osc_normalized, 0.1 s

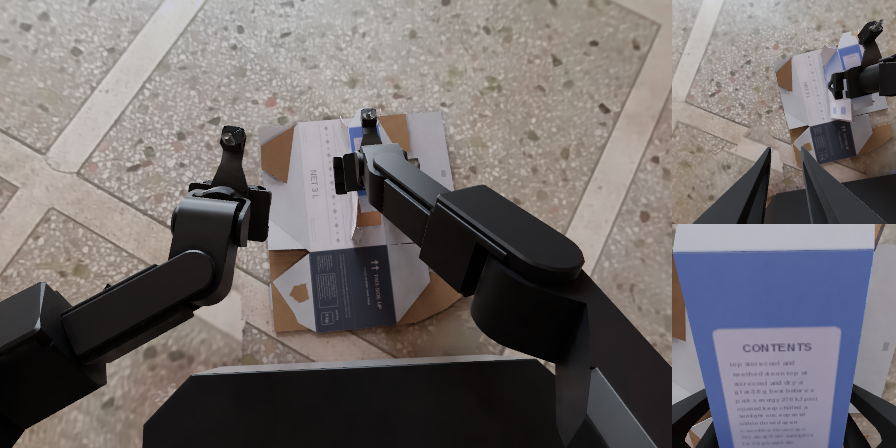R 527 -44 75, 21 1 -98, 5 -100 0, 87. L 427 163 279, 42 -7 -91, -17 -99 0, 33. Camera 226 64 950, 23 -5 -97, -5 -100 4

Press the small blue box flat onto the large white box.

[-0.012, -0.005, 0.085, -0.008, 0.000, -0.009, -0.76, 0.000, 0.000, 0.000, 0.000, 0.000, 0.000, 0.32]
